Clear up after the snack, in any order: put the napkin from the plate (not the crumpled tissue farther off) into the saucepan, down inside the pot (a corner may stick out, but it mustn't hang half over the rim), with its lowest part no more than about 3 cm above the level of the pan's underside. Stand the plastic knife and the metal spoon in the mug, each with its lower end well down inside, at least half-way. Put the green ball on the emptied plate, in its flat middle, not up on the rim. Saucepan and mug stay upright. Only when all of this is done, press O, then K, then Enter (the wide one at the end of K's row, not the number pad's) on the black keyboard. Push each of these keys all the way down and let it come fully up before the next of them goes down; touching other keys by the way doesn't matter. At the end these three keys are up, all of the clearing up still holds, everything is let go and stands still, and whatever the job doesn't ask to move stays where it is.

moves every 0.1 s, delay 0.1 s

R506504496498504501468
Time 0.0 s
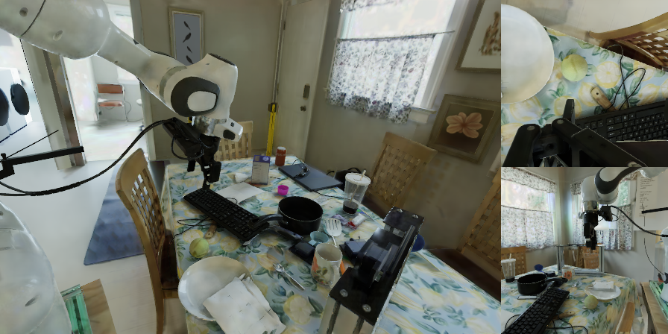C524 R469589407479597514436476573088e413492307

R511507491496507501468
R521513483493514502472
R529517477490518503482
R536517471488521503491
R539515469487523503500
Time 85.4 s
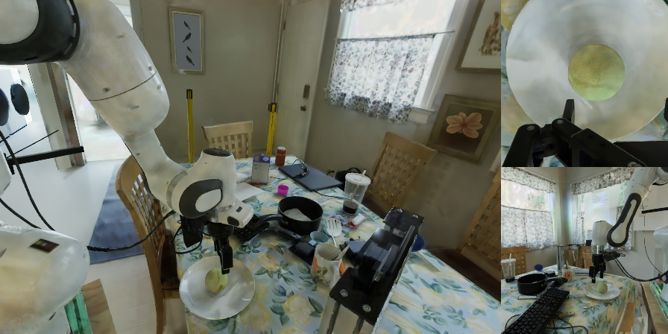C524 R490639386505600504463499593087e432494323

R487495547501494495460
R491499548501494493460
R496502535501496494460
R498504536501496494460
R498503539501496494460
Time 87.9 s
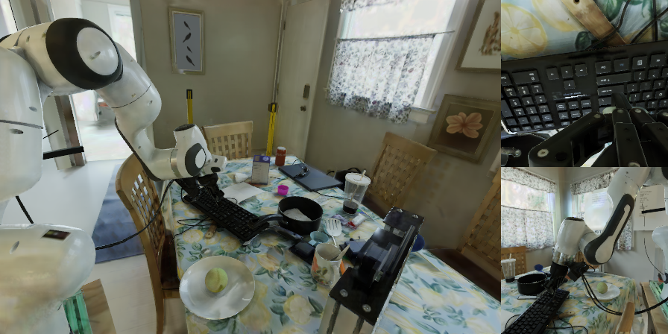C524 R481637457531592523437502578000e421509360

R497500549503494492500
R498500539502496493500
R498506539502496493500
R499511537502496493500
R500513537502496493500
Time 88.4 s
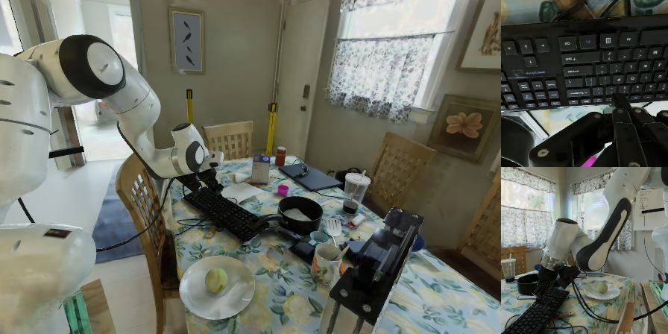C524 R480637471535590527433504575001e419515367

R499513534502496493500
R500510526502497494500
R500511517501498496500
R501511510501498497500
R501511506501499497500
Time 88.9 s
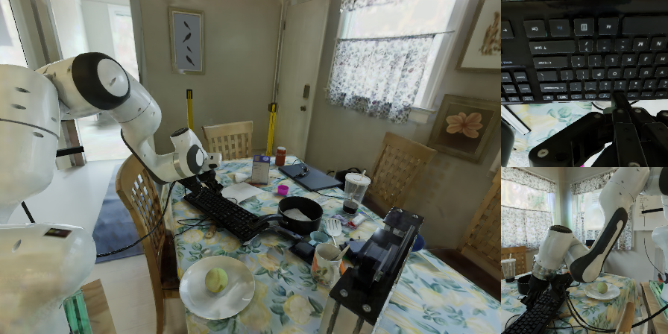C524 R479642479538588529432506573000e417522373

R501510505
R501510504
R501509504
R501508504
R501508504
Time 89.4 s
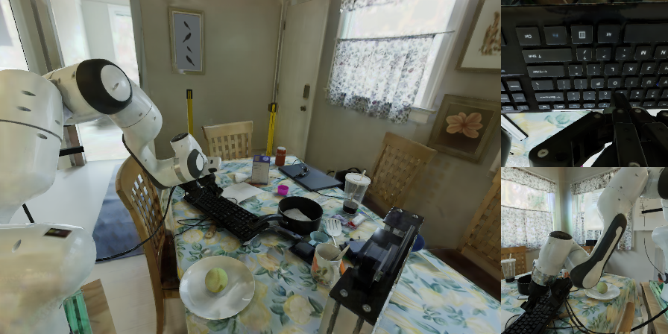C524 R479647479539587529432506573000e417525375

R500505504
R500502504
R500500504
R500498504
R500498503
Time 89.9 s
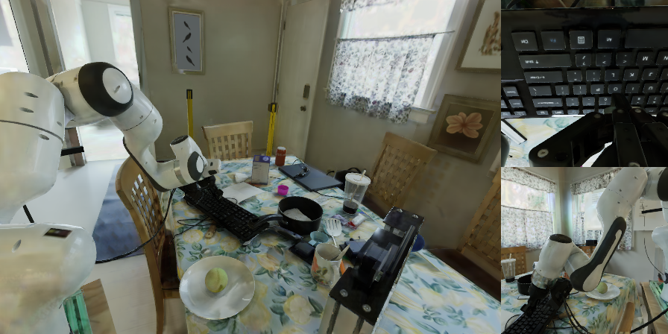C524 R479648479539587529432506573000e416526376

R500499502
hold
hold
hold
hold
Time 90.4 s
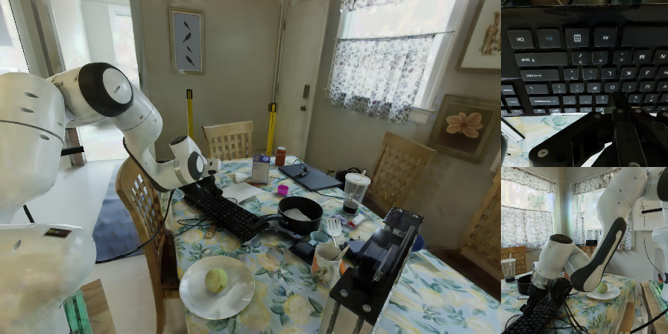C524 R479648480540587530431506572001e416526376

hold
hold
hold
hold
hold
